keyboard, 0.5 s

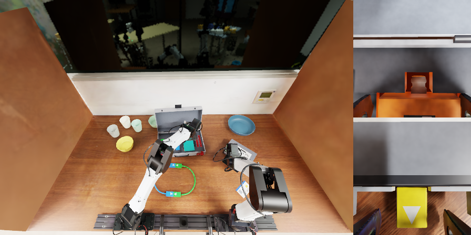R 347 857 381, 34 87 36, 74 -1 -68, 53. L 60 842 579, -5 87 48, 100 1 8, 74. Camera 878, -2 74 68, 100 2 0

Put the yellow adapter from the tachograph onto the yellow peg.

R> x40 L> x1
